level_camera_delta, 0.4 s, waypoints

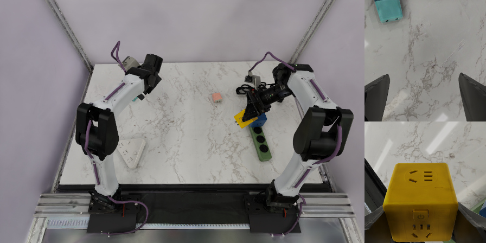R 246 702 426, -70 72 1, 60 57 56, 60. L -187 711 592, -40 69 60, 66 -24 71, 76. Camera 855, -2 87 50, 100 3 0

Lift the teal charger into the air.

R523498467508471485459 L436540519471479506494
